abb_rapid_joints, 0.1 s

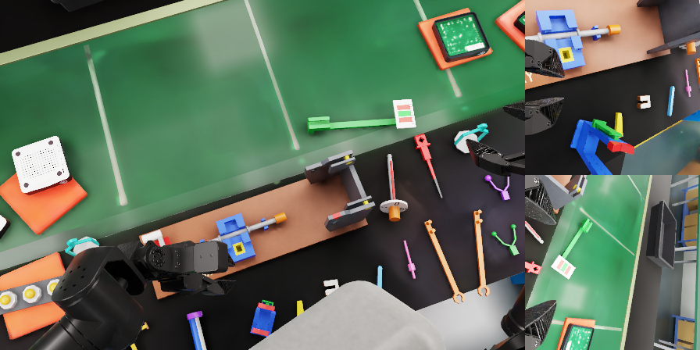R joints 3 -7 -47 -129 30 48 93, 377 -444 242, 76 32 -57, 37 -93 -4, 92. L joints -34 52 -64 -118 3 33 -56, 294 55 72, -16 -54 -83, -96 28 0, 26. Camera 153 38 1142, 28 -9 -96, -32 -95 0
T_ROB_R: MoveAbsJ [3.2,-6.8,-47.3,-128.6,30.5,48.2,92.5], vmax, fine, tool0;
T_ROB_R: g_MoveTo 92.4;
T_ROB_L: MoveAbsJ [-33.9,52.0,-64.3,-118.1,3.4,32.7,-56.3], vmax, fine, tool0;
T_ROB_L: g_MoveTo 25.9;

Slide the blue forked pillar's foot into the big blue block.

T_ROB_L: MoveAbsJ [-30.9,50.2,-62.3,-111.0,4.8,21.9,-59.4], vmax, fine, tool0;
